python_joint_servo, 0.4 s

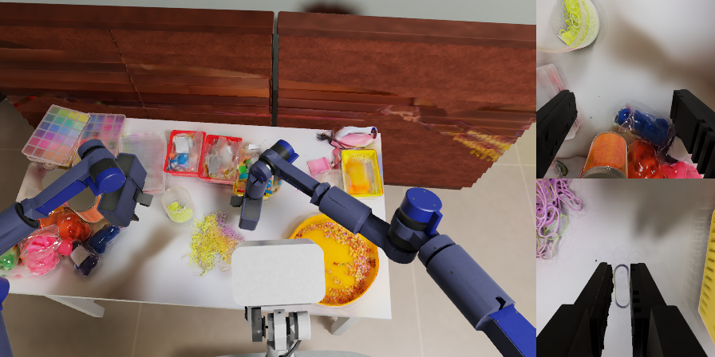R joints 24 111 10 -25 69 71 -35, 546 56 53, 5 15 -99, 98 -18 2, 9. L joints -32 59 -17 -91 -80 98 46, 510 330 202, -1 -4 -100, -98 22 0, 50. Camera 79 13 1216, 44 -1 -90, -4 -100 0
right.servo_j([0.422, 1.934, 0.180, -0.433, 1.213, 1.237, -0.612])
right.gripper.move(0.009)
left.servo_j([-0.550, 1.027, -0.300, -1.582, -1.391, 1.712, 0.803])
left.gripper.move(0.050)

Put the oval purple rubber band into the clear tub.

right.servo_j([0.437, 1.899, 0.176, -0.477, 1.224, 1.262, -0.608])
right.gripper.move(0.000)
